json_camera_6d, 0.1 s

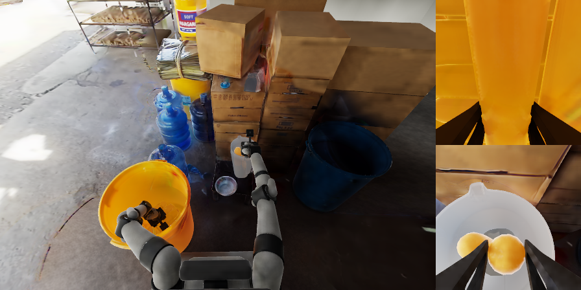R 189 6 1234, 3 -12 99, 100 0 -3, 44. L -367 484 1222, 1 66 75, -71 53 -46, 41. Camera 1414, -1 -67 -74
{"right": {"position": [0.189, 0.006, 1.234], "rotation": [0.001, -0.993, -0.119, 1.000, 0.005, -0.030], "gripper": 0.044}, "left": {"position": [-0.367, 0.484, 1.222], "rotation": [0.704, 0.528, -0.475, -0.710, 0.531, -0.462], "gripper": 0.041}}

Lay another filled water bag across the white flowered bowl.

{"right": {"position": [0.192, 0.014, 1.238], "rotation": [0.005, -0.994, -0.106, 0.999, 0.009, -0.037], "gripper": 0.038}, "left": {"position": [-0.366, 0.482, 1.223], "rotation": [0.705, 0.528, -0.474, -0.710, 0.533, -0.461], "gripper": 0.000}}
